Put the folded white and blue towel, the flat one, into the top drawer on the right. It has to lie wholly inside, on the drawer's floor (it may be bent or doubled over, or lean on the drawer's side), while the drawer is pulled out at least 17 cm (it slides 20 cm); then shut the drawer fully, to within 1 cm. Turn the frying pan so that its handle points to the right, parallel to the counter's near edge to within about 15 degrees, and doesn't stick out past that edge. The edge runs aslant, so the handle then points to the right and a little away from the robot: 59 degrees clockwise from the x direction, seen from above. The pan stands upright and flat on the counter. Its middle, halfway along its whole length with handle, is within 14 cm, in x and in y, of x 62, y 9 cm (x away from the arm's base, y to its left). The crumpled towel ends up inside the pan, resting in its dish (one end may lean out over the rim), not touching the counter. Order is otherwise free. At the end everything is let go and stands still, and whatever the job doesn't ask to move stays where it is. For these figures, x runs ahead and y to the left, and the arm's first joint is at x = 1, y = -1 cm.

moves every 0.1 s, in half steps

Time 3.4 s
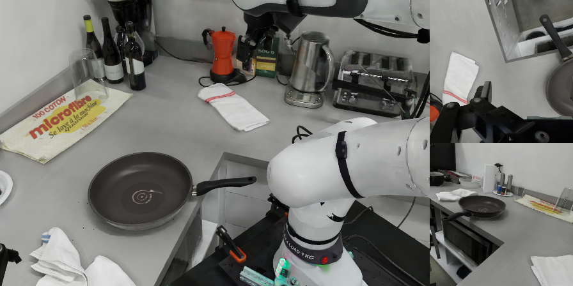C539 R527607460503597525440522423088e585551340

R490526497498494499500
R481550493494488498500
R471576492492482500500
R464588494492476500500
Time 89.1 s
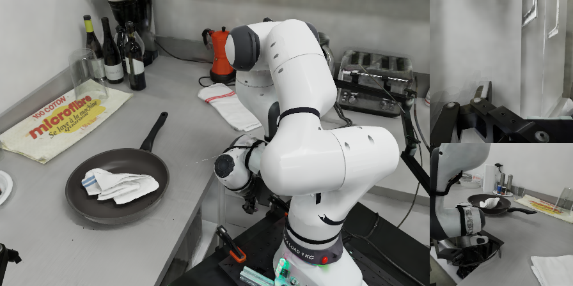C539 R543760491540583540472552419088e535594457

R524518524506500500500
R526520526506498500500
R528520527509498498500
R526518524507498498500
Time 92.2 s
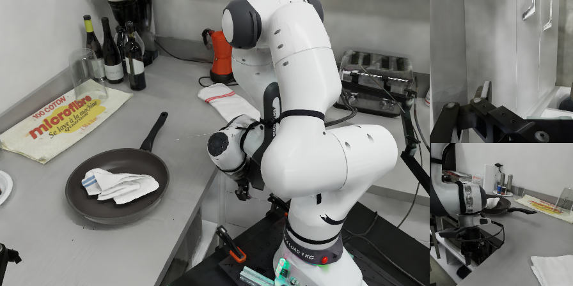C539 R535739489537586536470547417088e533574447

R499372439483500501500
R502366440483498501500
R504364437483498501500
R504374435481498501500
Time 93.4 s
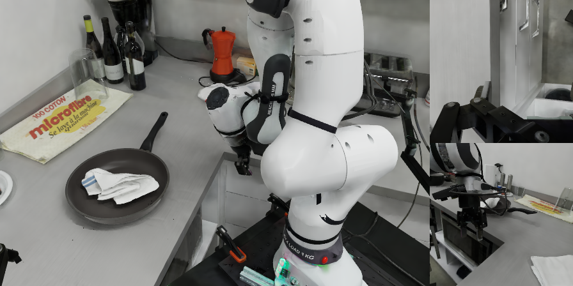C539 R533709482535590527469539413088e540548426

R502496478
R501494490
R501496498
hold
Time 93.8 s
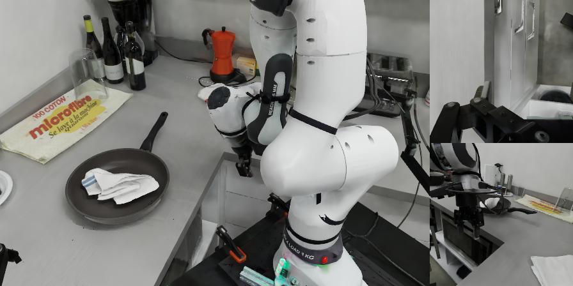C539 R534708480535590526470537412088e541547424

hold
hold
R498504501
hold
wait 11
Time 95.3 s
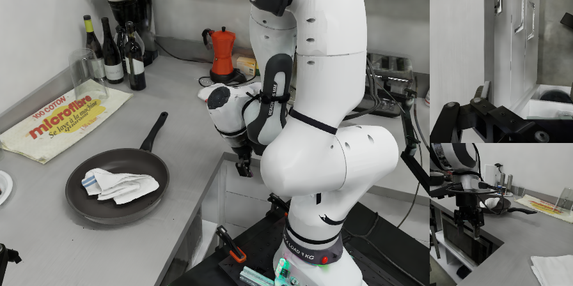C539 R534708480535590526470537412088e541547424

hold
hold
hold
hold
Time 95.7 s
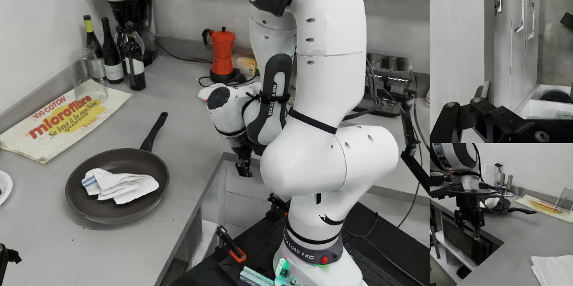C539 R534708480535590526470537412088e541547425

done
